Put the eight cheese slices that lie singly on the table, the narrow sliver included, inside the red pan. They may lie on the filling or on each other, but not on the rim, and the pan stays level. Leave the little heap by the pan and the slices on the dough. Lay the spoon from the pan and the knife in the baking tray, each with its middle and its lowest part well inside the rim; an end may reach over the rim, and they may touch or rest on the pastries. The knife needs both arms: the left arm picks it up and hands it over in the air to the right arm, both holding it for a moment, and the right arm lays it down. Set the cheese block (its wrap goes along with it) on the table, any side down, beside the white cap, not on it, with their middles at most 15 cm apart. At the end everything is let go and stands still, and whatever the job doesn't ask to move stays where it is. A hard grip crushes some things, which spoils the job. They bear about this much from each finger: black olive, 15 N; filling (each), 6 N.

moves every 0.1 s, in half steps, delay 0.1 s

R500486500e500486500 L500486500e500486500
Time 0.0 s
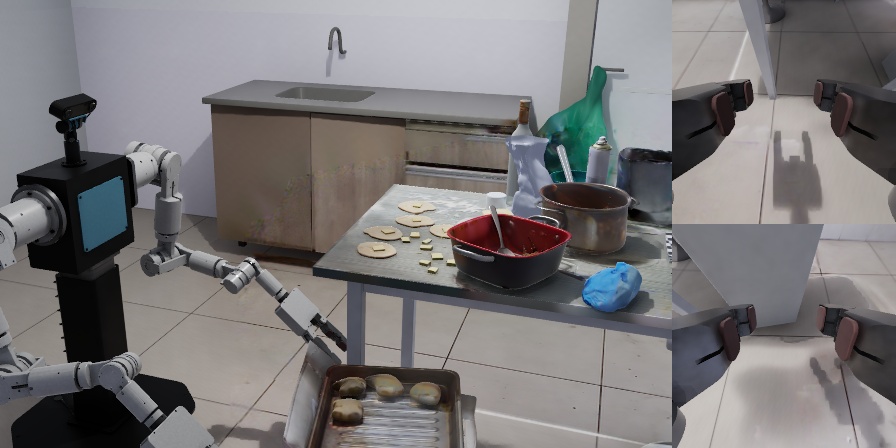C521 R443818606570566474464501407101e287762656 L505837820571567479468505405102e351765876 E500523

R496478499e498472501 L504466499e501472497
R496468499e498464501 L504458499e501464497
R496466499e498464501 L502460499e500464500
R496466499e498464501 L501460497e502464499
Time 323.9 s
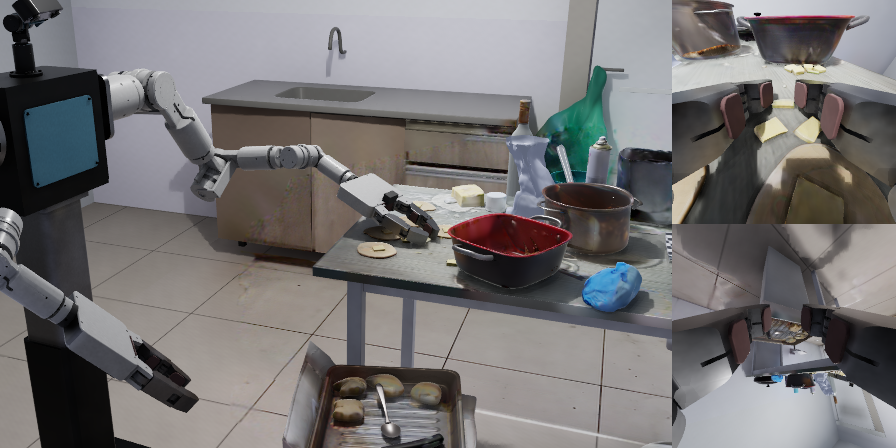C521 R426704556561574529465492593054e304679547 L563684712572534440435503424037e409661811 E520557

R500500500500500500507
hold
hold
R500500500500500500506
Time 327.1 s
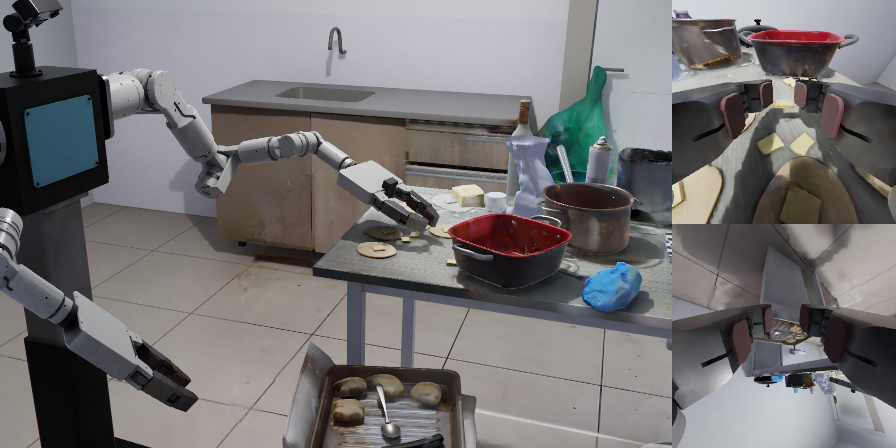C521 R426704556561574529465492593054e304679547 L562674712572535440435502424037e411658812 E520557

hold
hold
hold
hold
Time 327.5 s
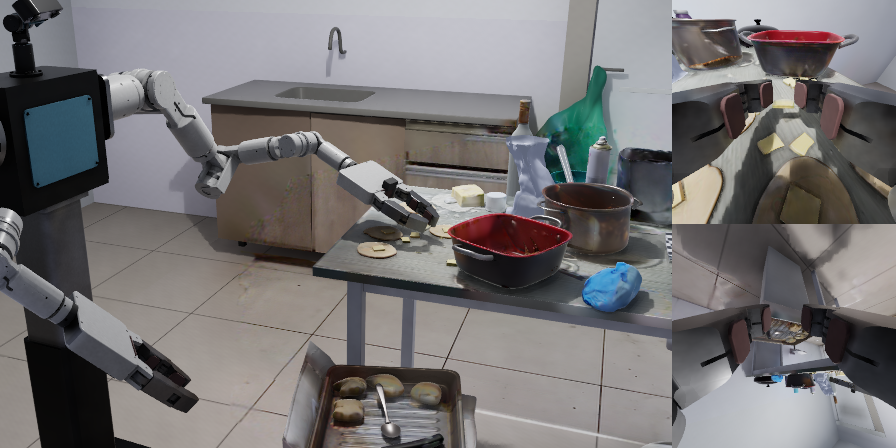C521 R426704556561574529465492593058e304679547 L562674712572535440435502424037e411658812 E520557

hold
hold
hold
hold
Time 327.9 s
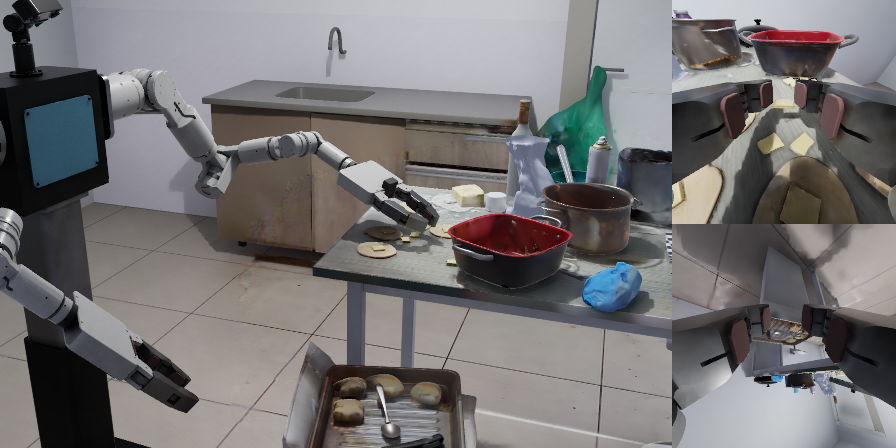C521 R426704556561574529465492593056e304679547 L562674712572535440435502424037e411658812 E520557

hold
R500502502500500500505
hold
hold
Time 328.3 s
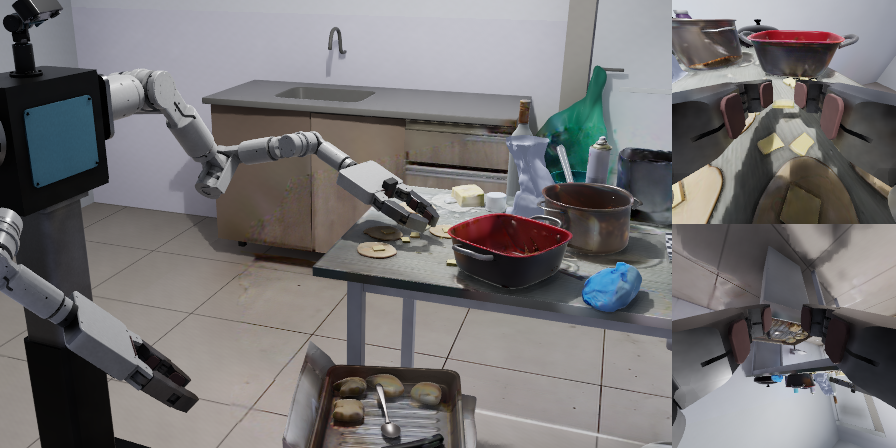C521 R426704556561574529465492593054e304679547 L562674712572535440435502424037e411658812 E520557

R500500498500500500506
hold
hold
R500500500500500500505
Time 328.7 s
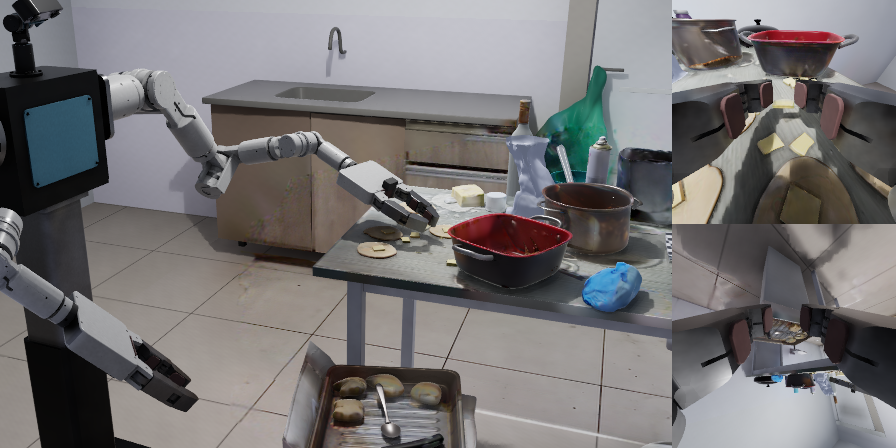C521 R426704556561574529465492593056e304679547 L562674712572535440435502424037e411658812 E520557

hold
hold
R500502500500500500505
hold
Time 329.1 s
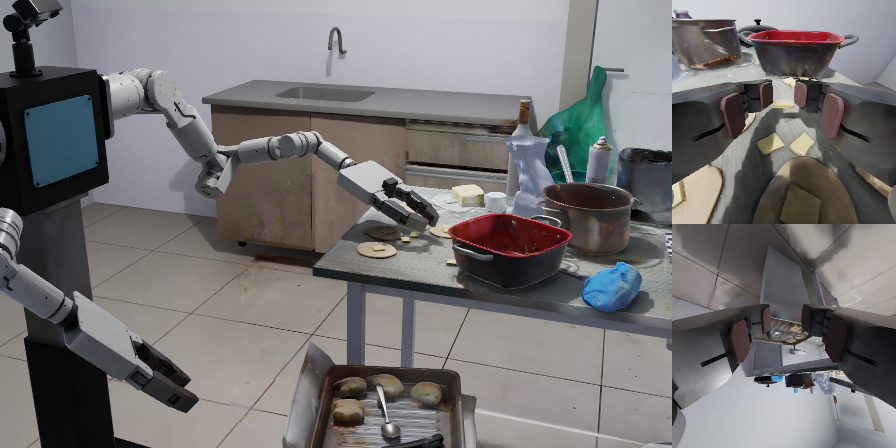C521 R426704556561574529465492593058e304679547 L562674712572535440435502424037e411658812 E520557

hold
hold
hold
hold
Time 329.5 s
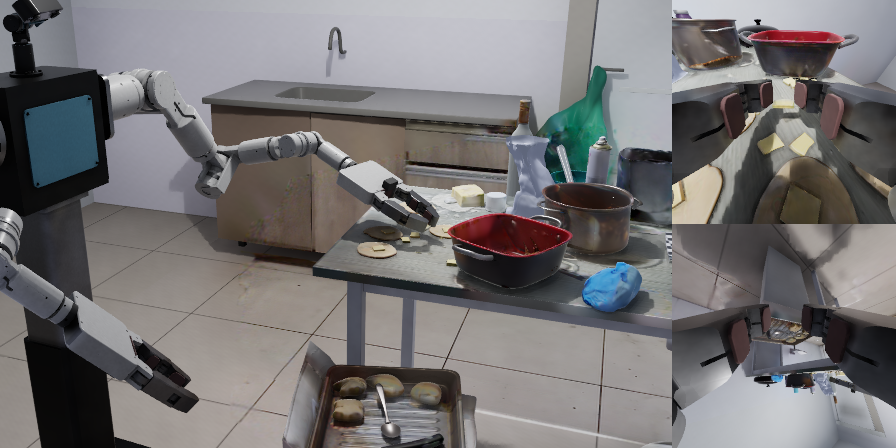C521 R426704556561574529465492593056e304679547 L562674712572535440435502424037e411658812 E520557

hold
R500500500500500500505
hold
hold
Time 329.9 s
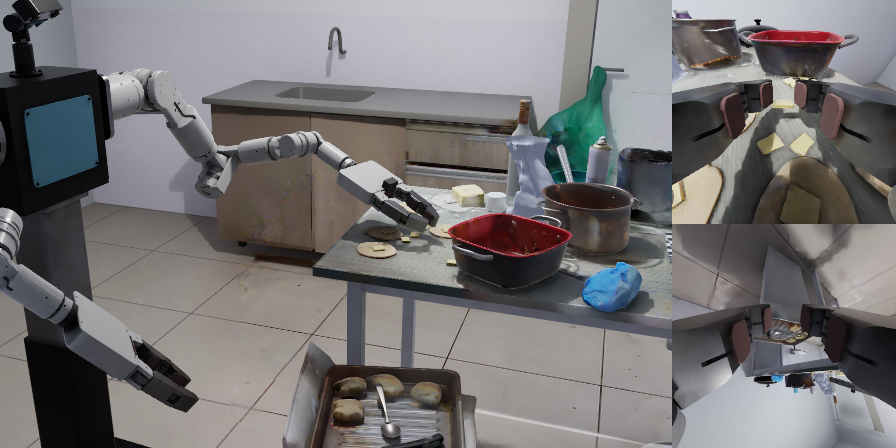C521 R426704556561574529465493593055e304679547 L562674712572535440435502424037e411658812 E520557

R500500500500500500505
hold
hold
R500500500500500500506
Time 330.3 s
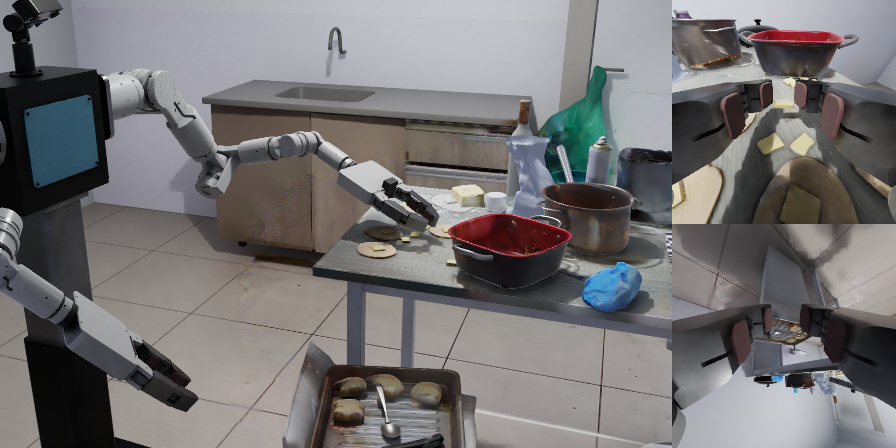C521 R426704556561574529465493593056e304679547 L562674712572535440435502424037e411658812 E520557

hold
hold
R500500500500500500505
hold
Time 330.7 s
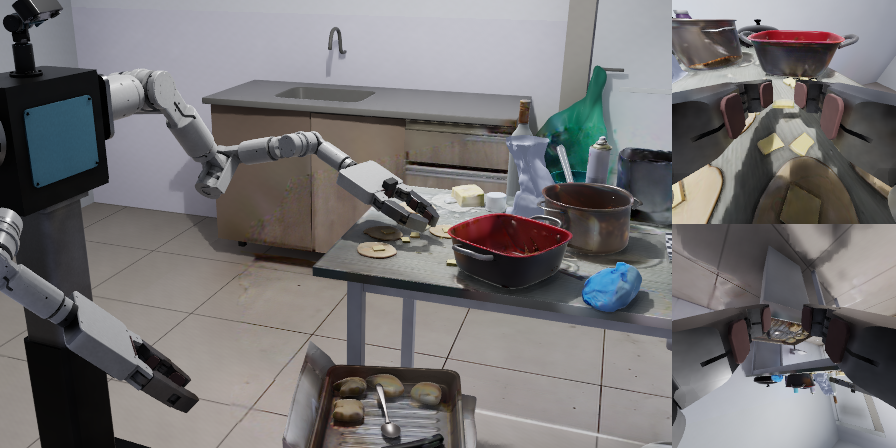C521 R426704556561574529465493593058e304679547 L562674712572535440435502424037e411658812 E520557

hold
hold
L507490490502500502500
L513478479
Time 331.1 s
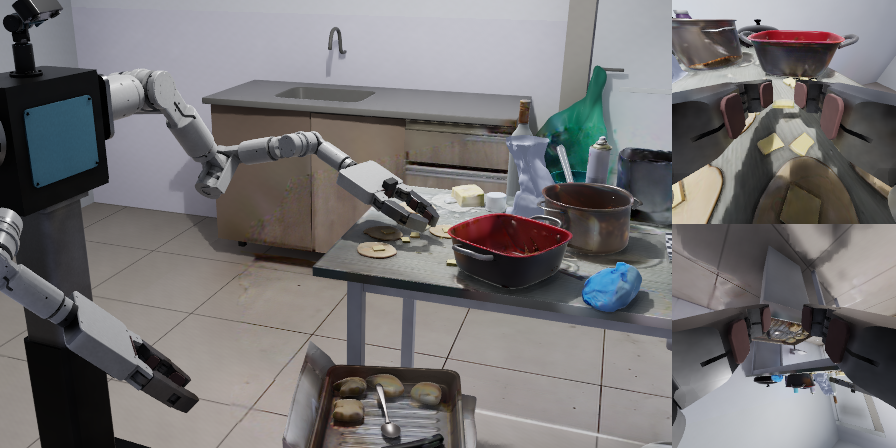C521 R426704556561574529464493593056e304679547 L562674712572535440435502424037e412658811 E520557

L525446454504500504500
L534426436506500506500
L542404424506498504500
L543398415504498504500
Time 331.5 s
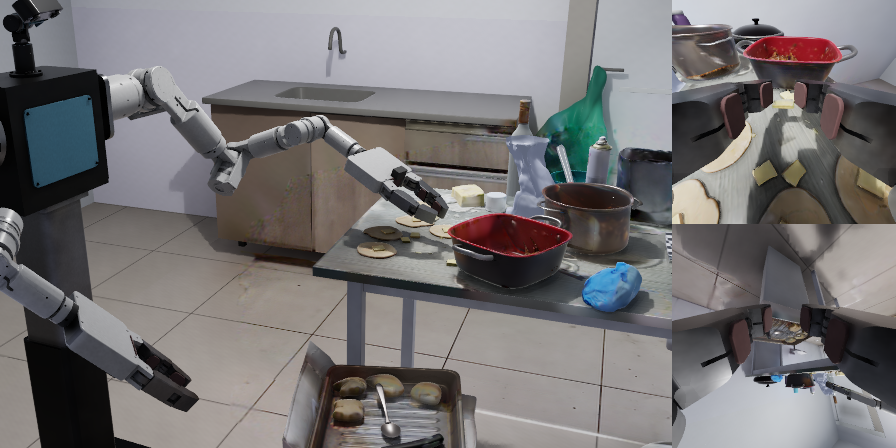C521 R426704556561574529464493593054e304679547 L568664703571540442436503423037e424652803 E520557

L553414407504498504500
L565430404504496504500
L571484406502494504500
R500500502500500500505 L577532413502492504500
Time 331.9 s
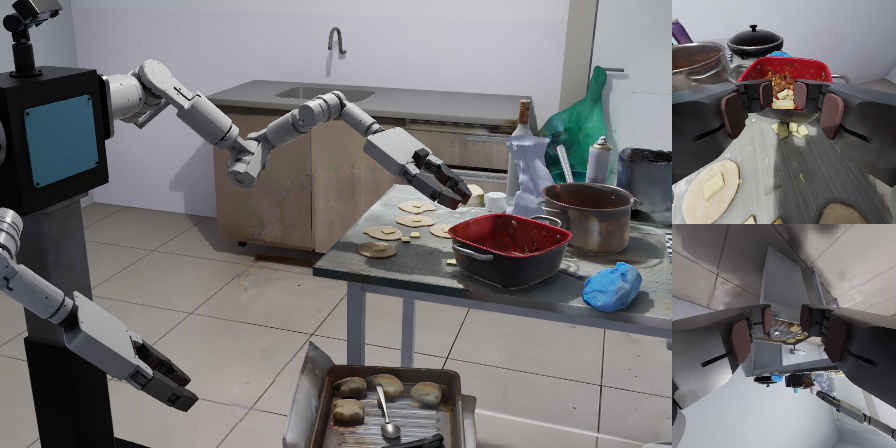C521 R426704556561574529465492593056e304679547 L580650685572544446438503421037e441642784 E520557

L575566418502492506500
L576572421502492504500
R500500500500500500506 L570568430502492502500
L562564436502492502500
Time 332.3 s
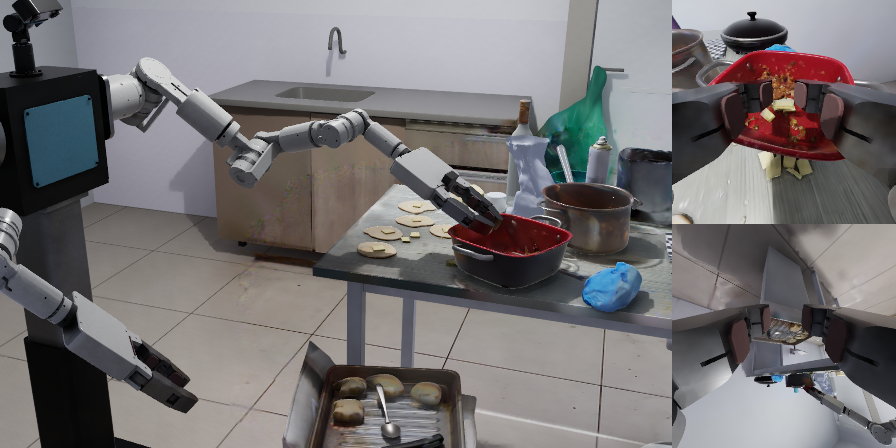C521 R426704556561574529465492593058e303679547 L597663669573548451443503418037e448636762 E520557

L543544451500494502500
R500500500500500500506 L526526466
L511510485
L504502498
